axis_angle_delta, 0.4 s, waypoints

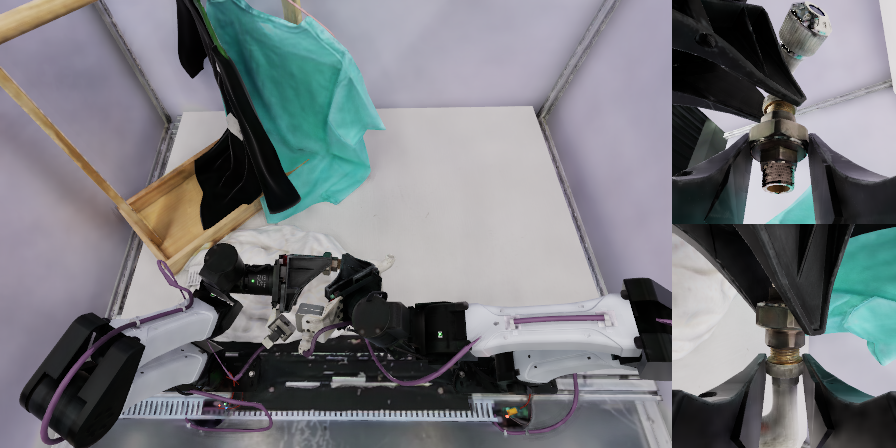R 161 21 212, 70 62 -35, 45 -1 89, 27. L 167 57 209, -7 -100 0, 45 -3 -89, 40. Camera -110 13 856, 49 3 -87, 1 -100 -3

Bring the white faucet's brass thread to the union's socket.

right position: -0.2 -0.6 -0.4; rotation: -0.88 0.14 -0.45 1.6; gripper: 0.0
left position: 0.0 0.0 -0.4; rotation: 0.34 0.89 0.31 1.6; gripper: 0.0
